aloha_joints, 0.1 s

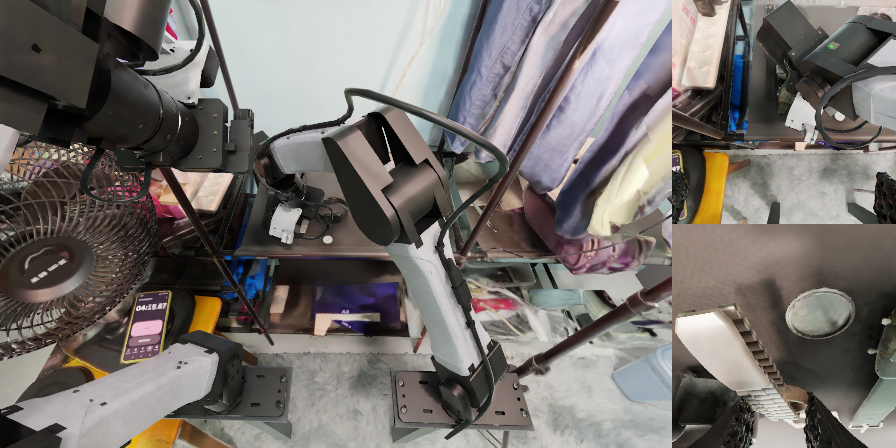R joints 43 129 98 -48 20 -119, 383 89 26, 36 -14 -92, 34 94 -1, 27. L joints -16 57 89 -84 -9 -12, 204 163 337, 63 0 -78, -1 -100 0, 94. Camera -94 -5 573, 63 3 -78, 3 -100 -2
[-0.273, 0.995, 1.552, -1.460, -0.155, -0.209, 1.00, 0.746, 2.255, 1.710, -0.836, 0.355, -2.083, 0.29]

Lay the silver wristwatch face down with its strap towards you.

[-0.273, 0.995, 1.552, -1.460, -0.155, -0.209, 1.00, 0.743, 2.252, 1.670, -0.809, 0.360, -2.079, 0.22]
